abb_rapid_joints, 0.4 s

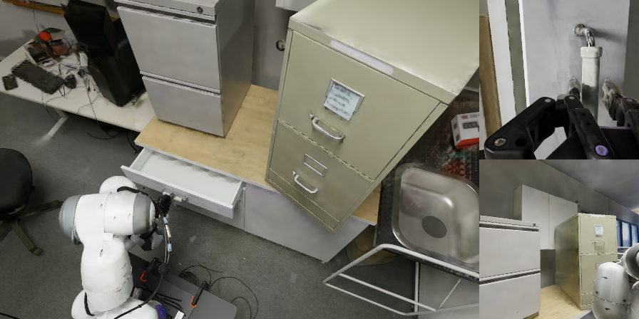R joints 7 25 26 -151 -141 110 77, 488 190 -90, 92 -6 -38, -38 3 -92, 22. Camera 97 -355 1103, 51 24 -83, 42 -91 0
MoveAbsJ [7.0,25.5,26.2,-151.4,-141.0,109.8,76.8], vmax, fine, tool0;
g_MoveTo 21.8;

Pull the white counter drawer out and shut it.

MoveAbsJ [4.3,34.3,20.3,-130.1,-147.6,121.7,69.3], vmax, fine, tool0;
g_MoveTo 0.2;
